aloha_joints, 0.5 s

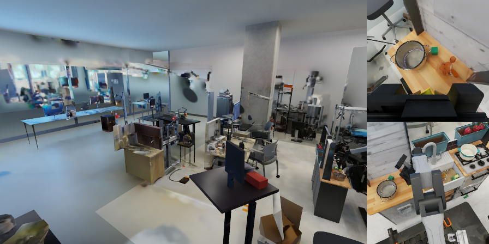R joints -11 157 124 -46 -37 -56, 530 -31 245, 28 55 -78, 77 -61 -16, 37. Camera 1027 2990 1475, 56 -79 -25, -81 -58 0
[-0.196, 2.737, 2.173, -0.797, -0.637, -0.972, 0.50]

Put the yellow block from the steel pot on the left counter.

[-0.219, 2.872, 2.305, -0.844, -0.667, -1.123, 0.44]
